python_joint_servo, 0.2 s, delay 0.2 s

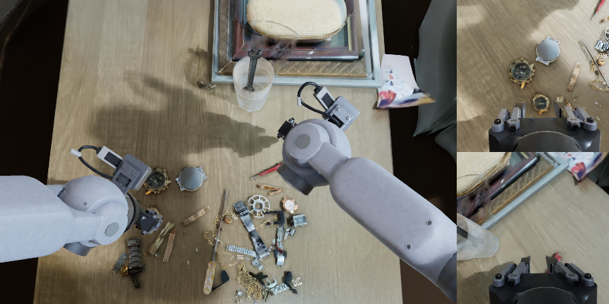R joints -31 61 -32 68 114 0 47, 532 -206 68, 39 -7 -92, -64 -74 -22, 27. L joints -2 -65 97 -77 -101 19 -24, 415 87 51, 21 -16 -97, -63 -78 -1, 46. Camera 151 -45 1163, 31 -2 -95, -7 -100 0
right.servo_j([-0.541, 1.070, -0.559, 1.187, 1.985, 0.004, 0.821])
right.gripper.move(0.027)
left.servo_j([-0.041, -1.137, 1.690, -1.345, -1.769, 0.339, -0.419])
left.gripper.move(0.046)

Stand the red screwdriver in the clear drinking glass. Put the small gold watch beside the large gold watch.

right.servo_j([-0.542, 1.098, -0.457, 1.098, 2.083, -0.071, 0.858])
left.servo_j([-0.028, -1.137, 1.684, -1.343, -1.779, 0.330, -0.433])
